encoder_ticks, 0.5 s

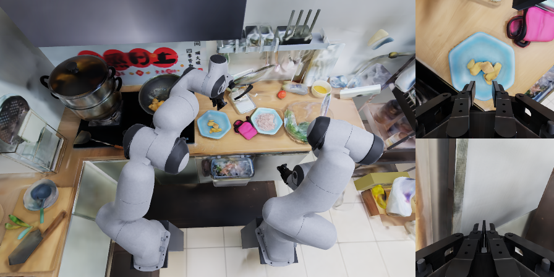R joints -28 37 -4 -151 138 128 -139, 352 -425 270, 68 17 -71, -69 -17 -70, 2. L joints -33 36 5 -79 -3 115 -23, 629 -49 558, 0 0 -100, -76 -64 0, 25. Camera -85 6 1531, 47 0 -88, -3 -100 -2
1734,2464,2000,330,3614,3506,461,2,1668,2462,2109,1144,2009,3360,1789,25

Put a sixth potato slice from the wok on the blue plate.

1734,2464,2000,330,3614,3506,461,0,1667,2468,2109,1152,2008,3357,1789,25
